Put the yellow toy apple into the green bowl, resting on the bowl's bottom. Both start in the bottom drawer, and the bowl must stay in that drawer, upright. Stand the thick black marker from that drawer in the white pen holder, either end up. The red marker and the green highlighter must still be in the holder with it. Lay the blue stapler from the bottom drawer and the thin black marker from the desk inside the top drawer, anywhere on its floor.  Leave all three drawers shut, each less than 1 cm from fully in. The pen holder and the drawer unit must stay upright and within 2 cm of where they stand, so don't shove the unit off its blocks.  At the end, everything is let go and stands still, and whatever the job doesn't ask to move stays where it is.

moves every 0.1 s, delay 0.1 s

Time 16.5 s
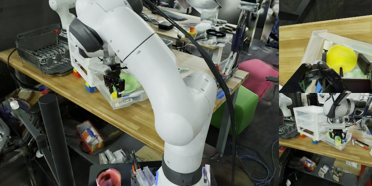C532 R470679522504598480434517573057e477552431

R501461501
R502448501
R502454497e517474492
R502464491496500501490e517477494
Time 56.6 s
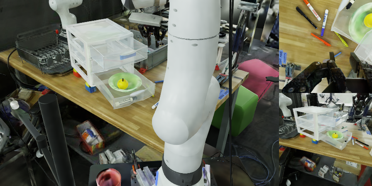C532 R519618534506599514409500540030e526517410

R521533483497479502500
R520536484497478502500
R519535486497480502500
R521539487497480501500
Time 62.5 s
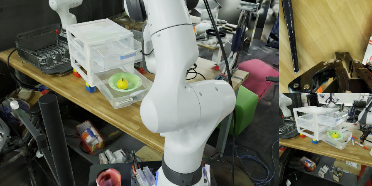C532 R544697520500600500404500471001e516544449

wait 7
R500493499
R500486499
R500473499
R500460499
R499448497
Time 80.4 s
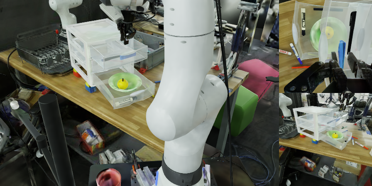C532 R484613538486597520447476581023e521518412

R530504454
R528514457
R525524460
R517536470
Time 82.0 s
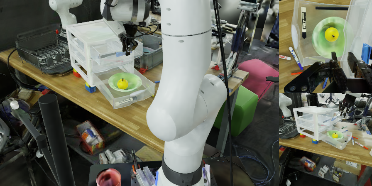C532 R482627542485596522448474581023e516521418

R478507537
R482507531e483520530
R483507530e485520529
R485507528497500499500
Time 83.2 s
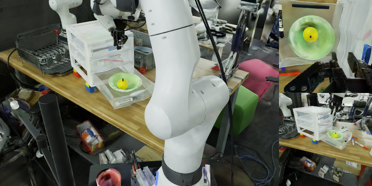C532 R472627558486597522446474580023e507531432

R493505512
R495505509
R497505507498502499500
R498505504498502500500
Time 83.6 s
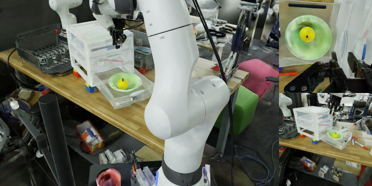C532 R470627561486597522446474580023e506533433

R499505503498502500500
R499505502498502500500
R499505502498502500500
R499505502
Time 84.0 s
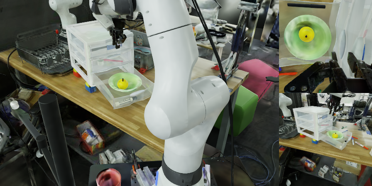C532 R470628561486597521447475581023e505534434

R499504501
R499502501
hold
hold
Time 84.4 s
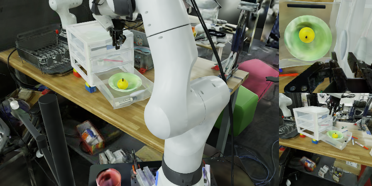C532 R470629562487597520448476582023e505534435

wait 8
R508499486499500499500
R516500473497501498500
R524500460496501497500
R523499462496500497500
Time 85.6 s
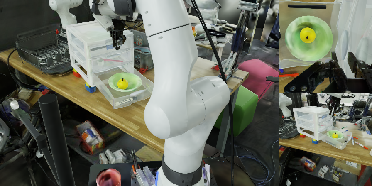C532 R471630559487597519448477582023e506533434

R521505456494500495500
R519512452492500494500
R516517452492501493500
R512525454491501492500
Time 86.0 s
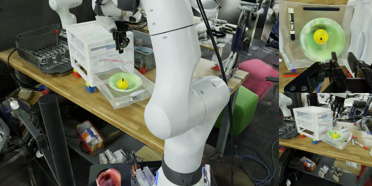C532 R476632550490599512448484584023e507530431

R508531456489501491500
R505535457488501490500
R504538460488501490500
R503541464488501489500
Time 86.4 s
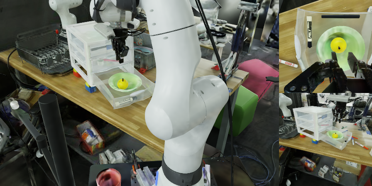C532 R475640539495600501448496585023e506530430

R502543467488501488500
R504533477491501490500
R503533479491501490500
R502533479491501490500
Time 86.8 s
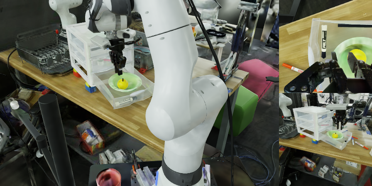C532 R474651529502599489450511586023e502533432

R501534479490500490500
R501529484492500491500
R501528491493500491500
R502525496494500492500
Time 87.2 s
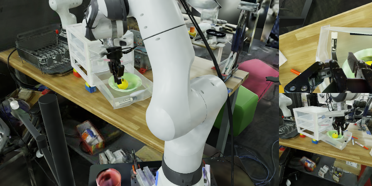C532 R474661522508597478452523584023e498538435

R503523499495500493500
R503521501495500493500
R503519501496500494500
R503516502497500495500
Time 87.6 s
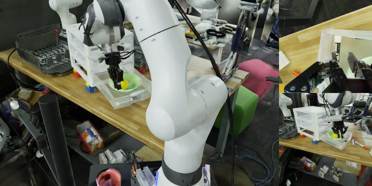C532 R473667520513595472453530583023e495543438

R503514502497500496500
R503512501497500496500
R503511501497500497500
R502511502498500497500
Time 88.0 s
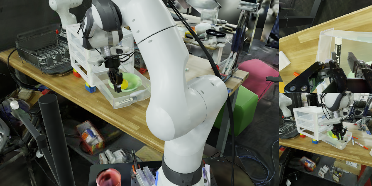C532 R473670520515594470454534582023e493546440

R502508502
R502506502
R503503502
R503502502
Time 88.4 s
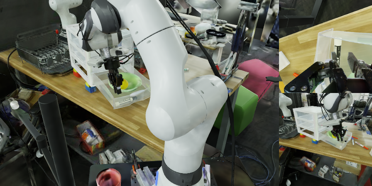C532 R473672520516594469454535582023e493548441

R503501501
R503502501
R502502501
R502501501
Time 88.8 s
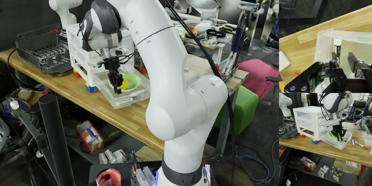C532 R474672520516593469455536582023e493548442

hold
hold
R502499500
hold
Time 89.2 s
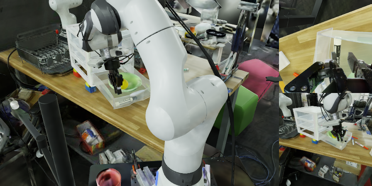C532 R474672521517593469455536582023e492548442

hold
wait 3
R502508496500501500500
R503517492501502501500
R504525489502503501500
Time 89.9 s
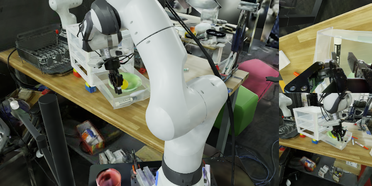C532 R474673520518593468455536582023e492549442

R504531488503503502500
R503529489503503502500
R501525490502502503500
R499520492502502503500
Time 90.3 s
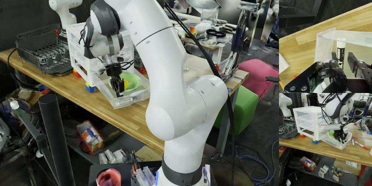C532 R477680517518593469457536583023e492550442

R498517494502502503500
R497513496502502503500
R497509497502501503500
R496506499502501503500
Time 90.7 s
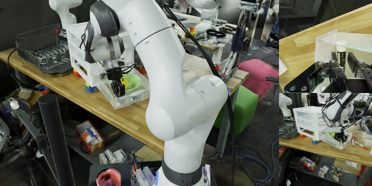C532 R477683516518593469457536583023e491550443

R496505499502501503500
R496504499502501503477
R496504499502501503477
R497504498502501503480
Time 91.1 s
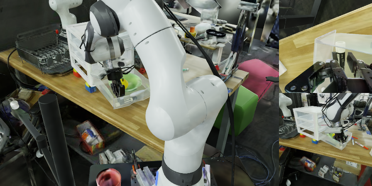C532 R477684516517594469457535583017e491550443

R498503498501501502483
R499501498501500502483
R499499498500499501483
R499498499
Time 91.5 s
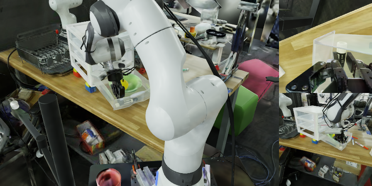C532 R476685516516594470458534584017e491550443

R499498499
hold
hold
R500493499
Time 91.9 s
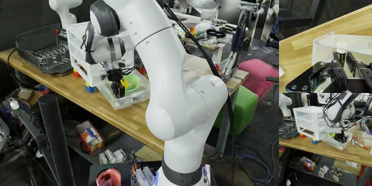C532 R476685516515594470457533584017e491550442

R500486499
R501477499
R502469498
R505459497
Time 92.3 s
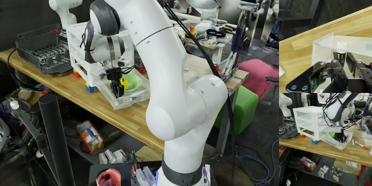C532 R475682516514595471456532584017e492548441

R508450495
R510445494
R512442493499500497490
R512456493499500497490
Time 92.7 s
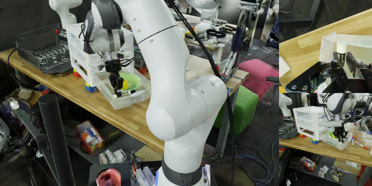C532 R474669516512595471456531584017e495542438

R512471493499501496490
R512485494498501495490
R513493495498501495490
R512495497498500495490
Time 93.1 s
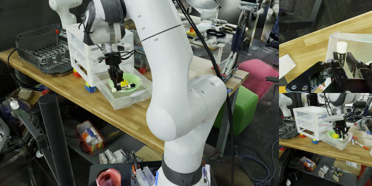C532 R474663515511595471455530584017e497538435

R512495498499500495490
R509494500499501496490
R505495501500501497490
R502496501
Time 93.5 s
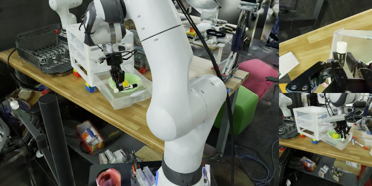C532 R477663514515594470457533584017e497538435

R499496502
R498498502
R499499502
hold
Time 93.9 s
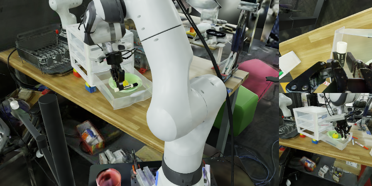C532 R477662514515594470457533584017e497538434

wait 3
R505490496494494500490
R510480492488489500490
R513471491484484501490
R516467493482481502490
